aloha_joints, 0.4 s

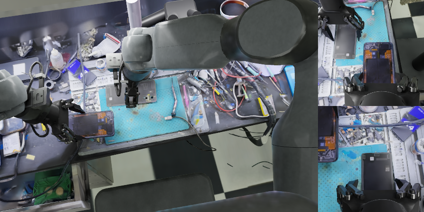R joints 48 82 -113 84 89 -28 -24, 496 28 13, 5 21 -98, 100 -6 3, 89. L joints 117 44 -58 -107 -58 12 37, 394 160 78, -3 -42 -91, -100 5 1, 77. Camera 114 -9 958, 32 -6 -94, -17 -98 0
[2.040, 0.769, -1.013, -1.866, -1.007, 0.202, 0.639, 0.86, 0.843, 1.438, -1.976, 1.474, 1.546, -0.483, -0.416, 1.00]

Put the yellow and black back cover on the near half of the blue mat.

[2.040, 0.769, -1.013, -1.866, -1.007, 0.202, 0.639, 0.41, 0.837, 1.438, -1.978, 1.463, 1.540, -0.479, -0.430, 0.92]
